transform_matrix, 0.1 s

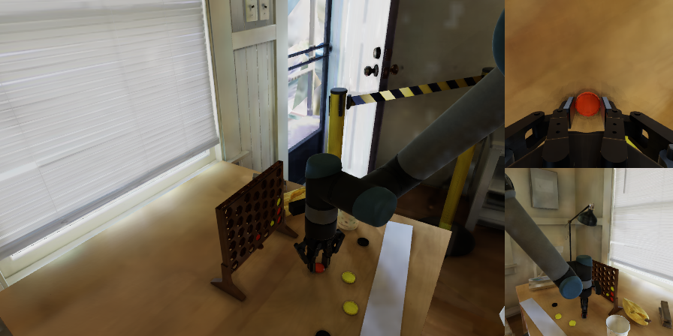R 561 -110 20, -1 0 -100, -65 -76 0, 32. Camera 402 486 633, 43 -77 -47, -88 -46 -6
matrix: 0.759 -0.651 -0.005 0.561 -0.651 -0.759 -0.001 -0.110 -0.003 0.004 -1.000 0.020; gripper: 0.032

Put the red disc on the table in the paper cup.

matrix: 0.760 -0.650 -0.004 0.561 -0.650 -0.760 -0.002 -0.110 -0.001 0.004 -1.000 0.023; gripper: 0.000
